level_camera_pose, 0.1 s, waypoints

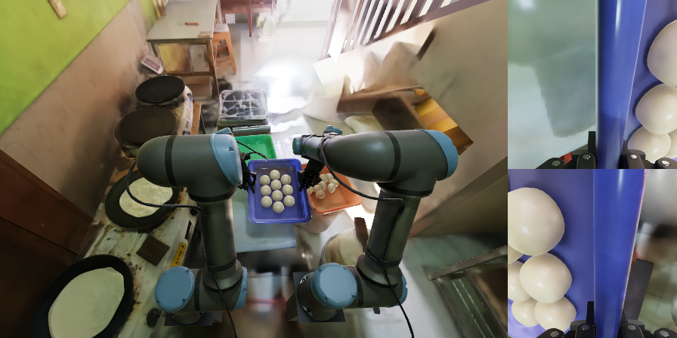R 231 897 574, -38 79 -48, 89 45 3, 17. L -18 899 567, 41 79 -46, 89 -45 2, 18. Camera 1053, 0 79 62, 100 1 0
R558724393462579452589545503017 L495725392541579454589455502018

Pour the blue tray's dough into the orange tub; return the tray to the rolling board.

R565717400461579452589545502000 L503717398541579454589455503000
